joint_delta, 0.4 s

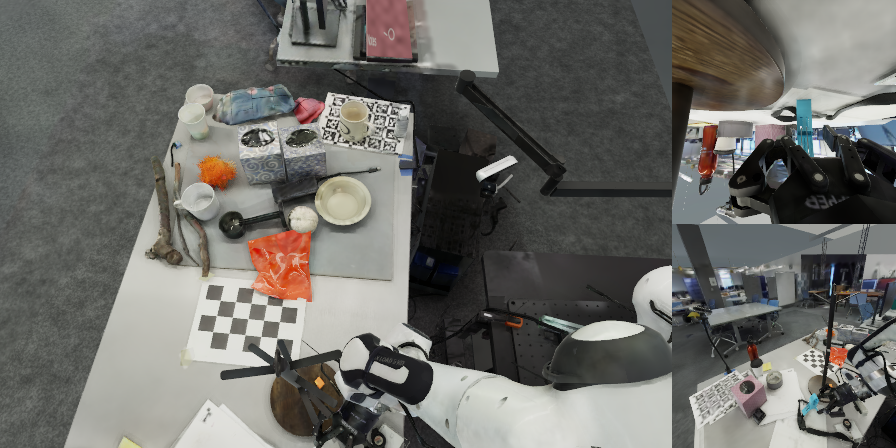R joints 35 48 -27 -124 132 114 -154, 585 195 51, 51 71 -49, -82 58 -1, 50. Camera 571 160 1085, 1 -46 -89, -100 -4 1

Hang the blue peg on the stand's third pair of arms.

R518524492522510513525501
